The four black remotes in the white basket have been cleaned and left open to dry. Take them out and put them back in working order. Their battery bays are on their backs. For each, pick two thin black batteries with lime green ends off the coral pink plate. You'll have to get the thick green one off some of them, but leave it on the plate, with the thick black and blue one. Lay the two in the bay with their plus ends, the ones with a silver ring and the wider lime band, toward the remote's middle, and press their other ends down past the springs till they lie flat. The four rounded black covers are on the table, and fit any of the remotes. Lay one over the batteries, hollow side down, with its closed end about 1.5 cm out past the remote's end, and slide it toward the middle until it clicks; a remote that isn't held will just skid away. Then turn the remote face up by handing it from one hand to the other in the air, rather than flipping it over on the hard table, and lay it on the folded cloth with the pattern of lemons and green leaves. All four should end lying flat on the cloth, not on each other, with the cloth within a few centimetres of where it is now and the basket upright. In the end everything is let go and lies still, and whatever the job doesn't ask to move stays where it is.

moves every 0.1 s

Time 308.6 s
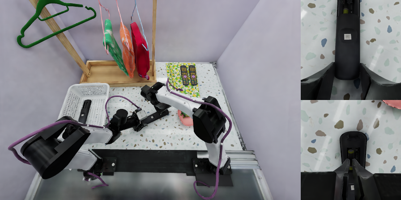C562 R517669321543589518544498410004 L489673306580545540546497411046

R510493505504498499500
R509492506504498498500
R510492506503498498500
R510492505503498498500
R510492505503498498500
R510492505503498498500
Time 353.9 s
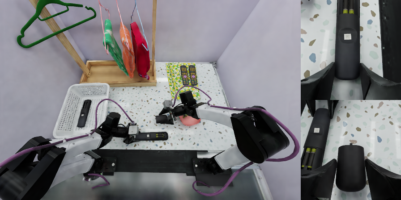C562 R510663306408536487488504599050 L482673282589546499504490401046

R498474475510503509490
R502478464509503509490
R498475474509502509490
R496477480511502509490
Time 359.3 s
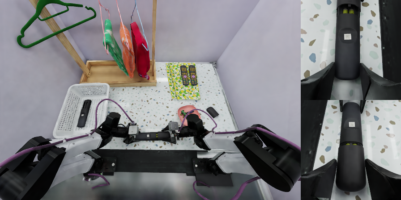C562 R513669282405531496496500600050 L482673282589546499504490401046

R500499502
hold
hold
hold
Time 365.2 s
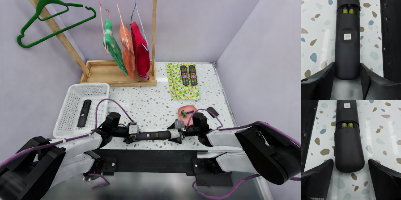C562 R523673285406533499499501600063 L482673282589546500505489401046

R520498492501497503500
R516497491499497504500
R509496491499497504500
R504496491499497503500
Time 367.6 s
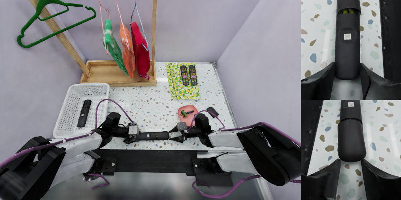C562 R524673283405530498498502600037 L482673282589546499504491401046

hold
hold
hold
hold
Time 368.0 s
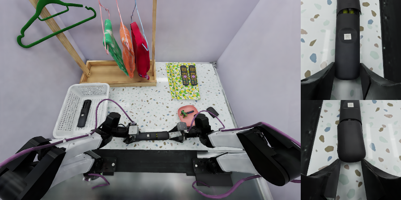C562 R524673283405530498498501600037 L482673282589546499504491401046

hold
R505500500
R510499500498500499500
R510492500498500499539
R508483501499499500539
R505477502500499500528
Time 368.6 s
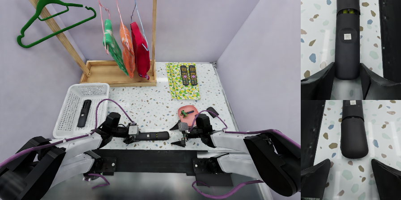C562 R526672281405532497498503600074 L482673282589546499503490401046

R503474504
R494479502500497499500
R485485501500496497500
R478489501501495495500
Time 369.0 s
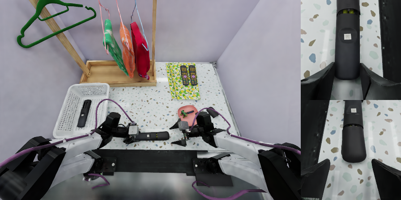C562 R524667281406533494494503600075 L482673282589546499503490401046

R475490503502495493500
R482490509503499495500
R483489513503500496500
R486492511502501496500
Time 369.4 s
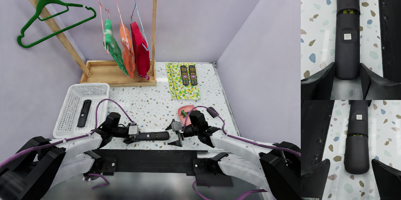C562 R518666280408539489489502599075 L482673282589546499503490401046

R484491510502499496500
R486491509502499497500
R491493509
R492496508
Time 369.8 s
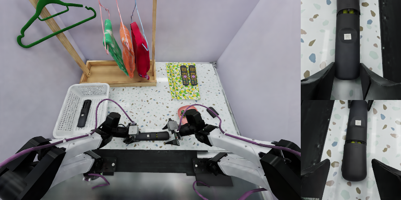C562 R515666280410541488487501599075 L482673282589546499503490401046

R492498507
R489498507
R487496509
R489493510503501502500
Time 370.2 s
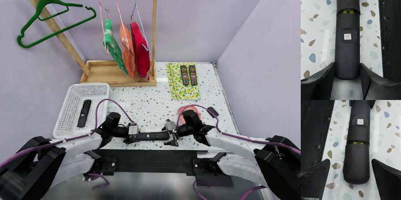C562 R514668279411543487487504599075 L482673282589546499503490401046

R492492510503502502500
R494491511504502502500
R494491510504501502500
R495491509503501502500
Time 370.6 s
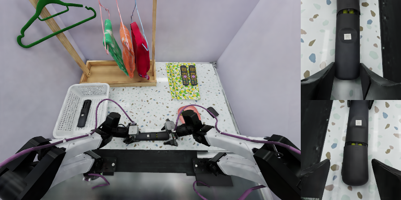C562 R513668280411543488488504599075 L482673282589546499503490401046

R495492508503500502500
R495492508503500502500
R496492507503500502500
R497495505
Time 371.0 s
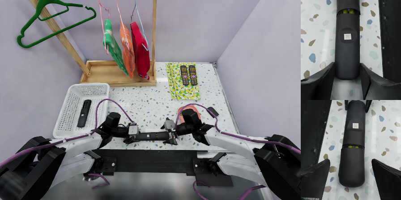C562 R512666282410542488488502599075 L482673282589546499503490401046

R499497502
R500498501
hold
hold
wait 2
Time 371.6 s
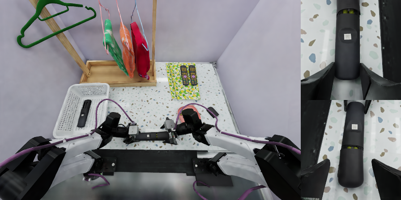C562 R512666282410542489488501599075 L482673282589546499503490401046

hold
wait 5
R500506498
R501510497500501499500
R501511497
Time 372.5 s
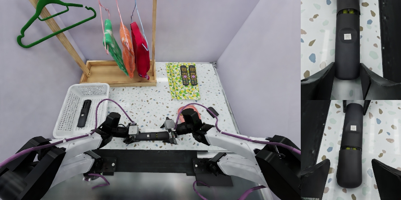C562 R511665283409541490488499599075 L482673282589546499503490401046

R502515496
R503519494497501498500
R504519491496501498500
R504519491496501498500
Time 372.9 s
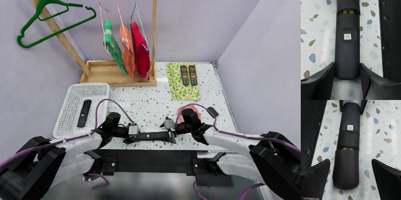C562 R511667284409541491489497599075 L482673282589546499503490401046

R504518491496500498500
R503518492497500498500
R504519492496500498500
R504515491497500498500
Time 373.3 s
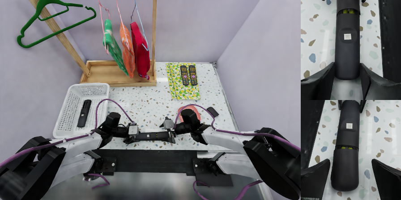C562 R510669284409541491489498599075 L482673282589546499503490401046

R504513491497500498500
R505512490497500498500
R505512489496500498500
R505512489496500497500
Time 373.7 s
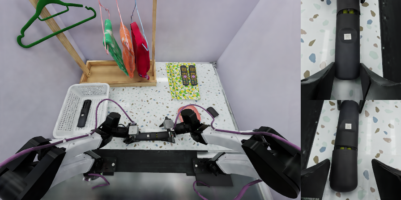C562 R510669285409540492489497599075 L482673282589546499503490401046

R506513489496500497500
R505511490496500497500
R503507494497500498500
R501503497
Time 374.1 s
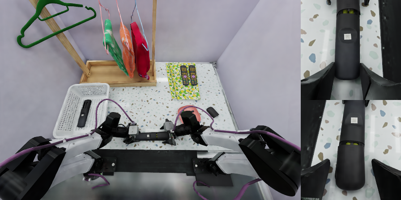C562 R512672282410542490489500599075 L482673282589546499503490401046

hold
hold
hold
R500500500500500500460
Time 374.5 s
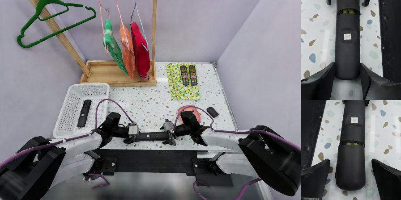C562 R512672282410542490489501599069 L482673282589546499503490401046

R500500500500500500460
R500500500500500500460
R500500500500500500460
R500500500500500500460
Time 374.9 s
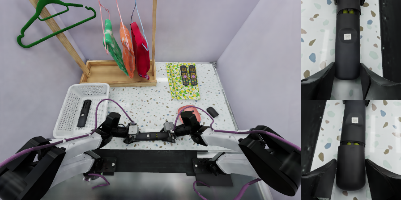C562 R512672282410542490489501599051 L482673282589546499504489401046

R500500500500500500460
R502497501
R504493501
R504491504503505502490
R505489506506509504490
R504491506506508504490
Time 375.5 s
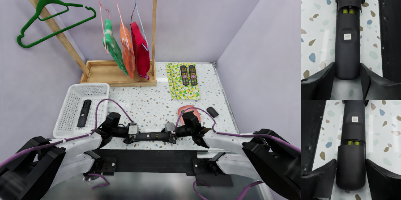C562 R513671281409542494493499600051 L482673282589545499504489401046

R501491509505506504490
R498491509503504503490
R498492508502502502490
R499493506502502502490
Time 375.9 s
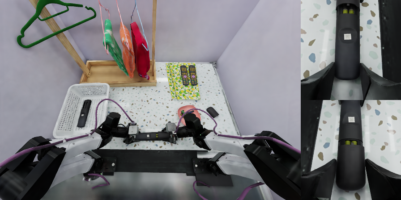C562 R513671282409541497496497600051 L482673282589545499504489401046

R499493505
R499493505
R499495504
R500497503
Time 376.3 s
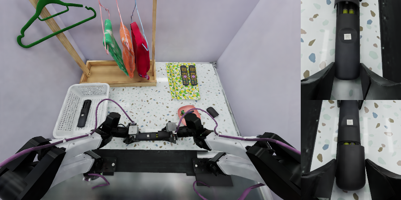C562 R513669283408539499496495600051 L482673282589545498504489401046

hold
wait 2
R501501500500499499490
R501502500500499497490
R501502500
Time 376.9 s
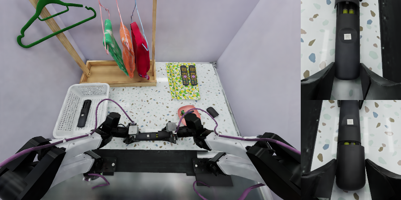C562 R513669282408540498497497600051 L482673282589545498504490401046

hold
R499499503
R498498503
R498498504
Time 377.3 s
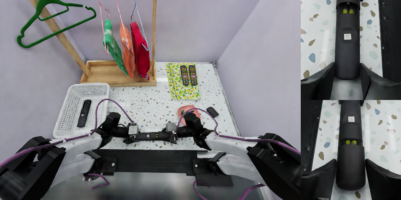C562 R513670282409542498496497600051 L482673282589545498504490401046

R498498503
R499499502
hold
hold
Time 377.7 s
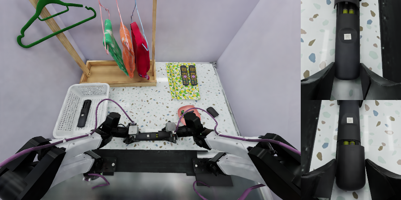C562 R513669283409542498496496600051 L482673282589545498504490401046

hold
R500503499498500500490
R501505498497500499490
R501507497496500498490
R501509497496500498490
R502510496495500498490
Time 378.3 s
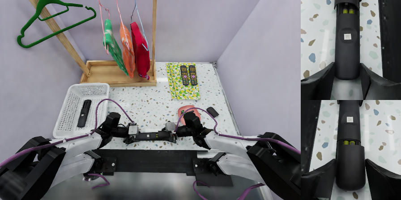C562 R513670283409542497495497600051 L482673282589545498504490401046

R502511496495500497490
R502510496496500498490
R503509496496501498490
R503509497497501498490
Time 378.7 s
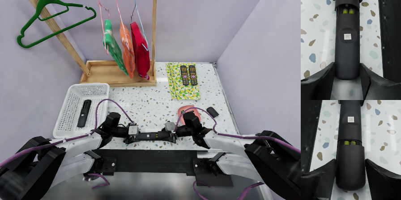C562 R513671283409542496495498600051 L482673282589546499503490401046

R503509497497501497490
R503509497497501497490
R503508497497501498490
R504508498497502498490
R504508498497502497490
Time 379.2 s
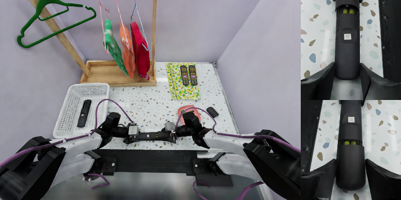C562 R513671283409542496494498600051 L482673282589546499503491400046

R504507497498501497490
R504507497498501497490
R504507497498501497490
R504507497498501498490
R504507497498501498490
R504506497498501498490
R504506497498501498490
